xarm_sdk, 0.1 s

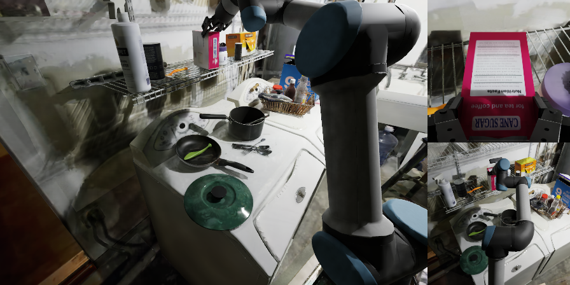R 865 -93 459, 76 4 -64, 6 -100 0, 56. Camera 84 481 537, 65 -50 -57, -61 -79 1
arm.set_servo_cartesian([865.3, -93.2, 459.2, 179.9, -49.9, 3.5])
arm.set_gripper_position(558)

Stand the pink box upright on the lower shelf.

arm.set_servo_cartesian([886.3, -91.1, 447.1, 179.9, -49.9, 4.6])
arm.set_gripper_position(158)
